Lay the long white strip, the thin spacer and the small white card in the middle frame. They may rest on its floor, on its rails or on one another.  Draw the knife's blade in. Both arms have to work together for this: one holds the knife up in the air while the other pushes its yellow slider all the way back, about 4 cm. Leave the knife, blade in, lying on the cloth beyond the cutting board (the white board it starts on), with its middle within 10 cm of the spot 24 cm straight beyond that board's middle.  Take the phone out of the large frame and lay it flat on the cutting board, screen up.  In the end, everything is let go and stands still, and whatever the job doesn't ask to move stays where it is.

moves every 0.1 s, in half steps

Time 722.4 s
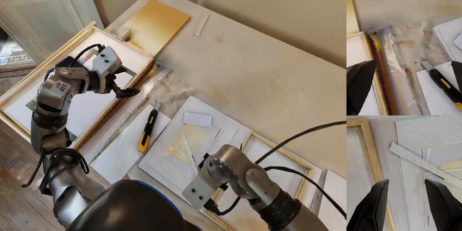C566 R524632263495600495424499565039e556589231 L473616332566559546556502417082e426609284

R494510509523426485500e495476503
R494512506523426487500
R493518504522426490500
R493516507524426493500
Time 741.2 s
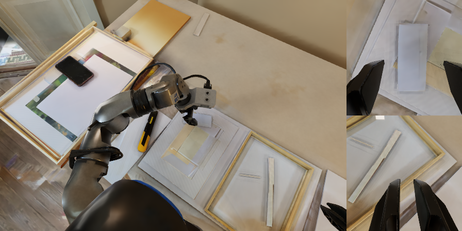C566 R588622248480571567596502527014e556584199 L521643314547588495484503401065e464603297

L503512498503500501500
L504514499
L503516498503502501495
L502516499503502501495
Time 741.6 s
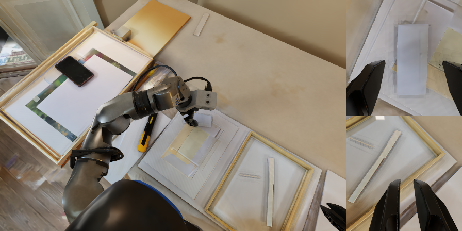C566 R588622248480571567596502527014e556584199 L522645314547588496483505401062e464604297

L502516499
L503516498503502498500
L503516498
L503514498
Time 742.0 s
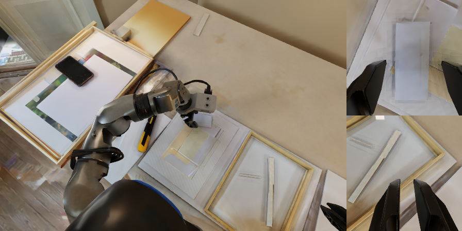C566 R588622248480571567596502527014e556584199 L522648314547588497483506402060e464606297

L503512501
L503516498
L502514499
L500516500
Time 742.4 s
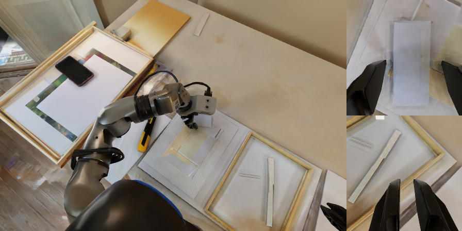C566 R588622248480571567596502527014e556584199 L523650314547588497482506402060e464607296

L501516502
L501516502
L500516500
L497522499
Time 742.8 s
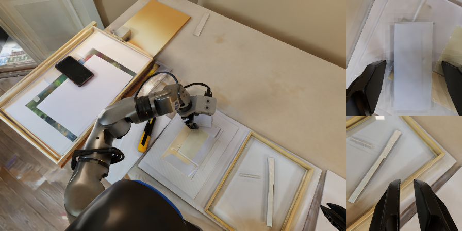C566 R588622248480571567596502527014e556584199 L523651314549587497482507402060e464608296

L500500500500500500500
L500500500
hold
hold
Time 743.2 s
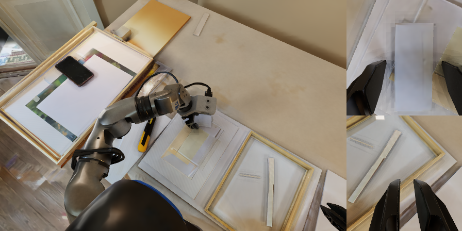C566 R588622248480571567596502527014e556584199 L524651314549587497482507402060e464608296

L499502498500500500460
L499504498500500500460
L499504498500500500460
L498502501500500500461
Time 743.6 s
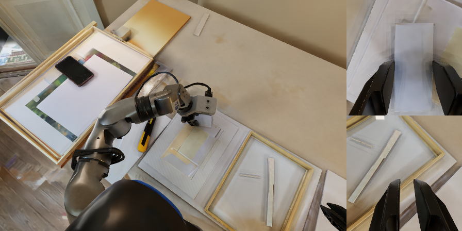C566 R588622248480571567596502527014e556584199 L524651314549587497482507402040e464608296

L498502501500500500461
L498502501500500500461
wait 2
L500492500
L498480501
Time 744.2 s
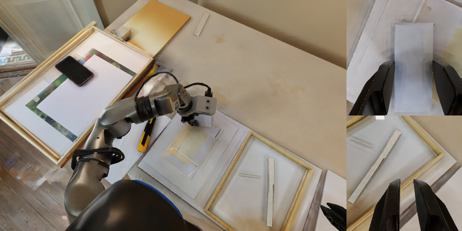C566 R588622248480571567596502527014e556584199 L524651314549587497482507402040e464607296

L506458484500506500490
L515438468500514500490
L533448423498532501490
L547466387497548502490
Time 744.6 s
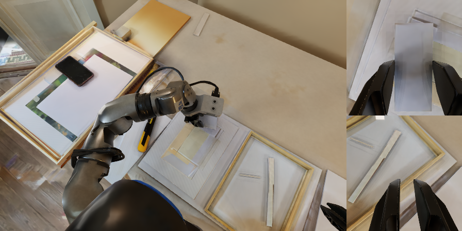C566 R588622248480571567596502527014e556584199 L528642306549587492470508405040e467603296

L557482359496560505490
L557486359498560504490
L556494360498560504490
L554496361499560503490
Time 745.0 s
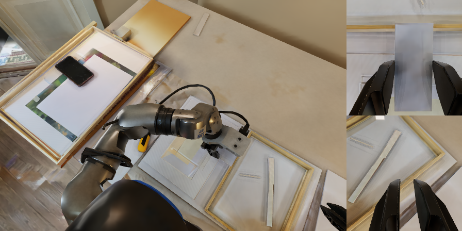C566 R588622248480571567596502527014e556584199 L537640283541588475441506420040e478601293

L553502366499558503490
L551508378499554503490
L546512395499548503490
L542514407501544502490
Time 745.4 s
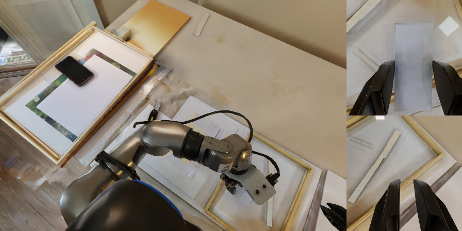C566 R588622248480571567596502527014e556584199 L546641258528588461415503447040e492601283

L531526434501532502490
L522536457503522501490
L513538484502510499490
L507536496
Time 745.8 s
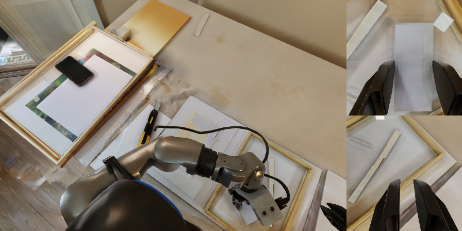C566 R588622248480571567596502527014e556584199 L551646247521588456408503462040e498603274

L501522502
L500510500
hold
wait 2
L499502498501500502515
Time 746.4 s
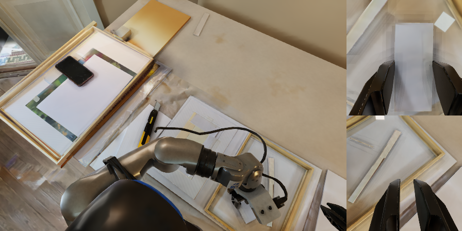C566 R588622248480571567596502527014e556584199 L551649248521588457408503461040e498604274

L499502498501500502515
L500500500501500502512
hold
hold
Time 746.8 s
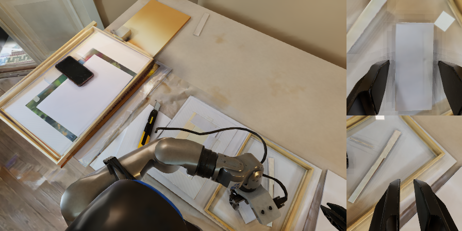C566 R588622248480571567596502527014e556584199 L551649248521588457408503461053e498604274

hold
hold
L498482501
L495464503
L461456524509510503500
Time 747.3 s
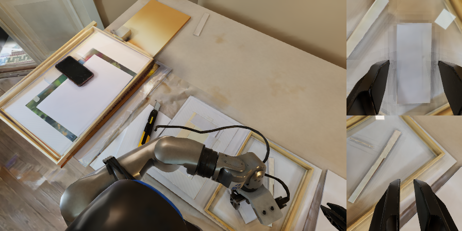C566 R588622248480571567596502527014e556584199 L550646249520589459407504462053e497601275

L429456545517518508500
L397470561527528511500
L381482562530534513500
L372490568534536511500
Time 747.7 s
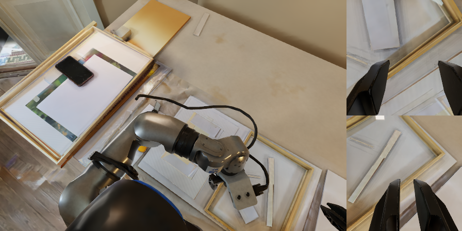C566 R588622248480571567596502527014e556584199 L532640262510595472403503476053e486595287

L375494569534538508500
L377498572535538506505
L379502571537538505505
L380506572537538502500e382466518
